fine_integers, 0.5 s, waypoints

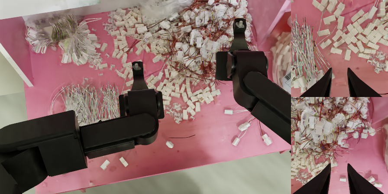R 526 -207 113, 37 2 -93, 2 -100 -1, 29. L 425 12 56, 21 3 -98, 13 -99 0, 26. Camera 117 -10 1053, 33 1 -95, 3 -100 0
52563,-20738,11329,-30733,-324,-5858,2925,42480,1202,5575,-30983,-2057,-3363,2645

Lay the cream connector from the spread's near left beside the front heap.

52551,-20737,11316,-30736,-325,-5846,2967,43255,537,4564,-31012,-2612,-3333,2806
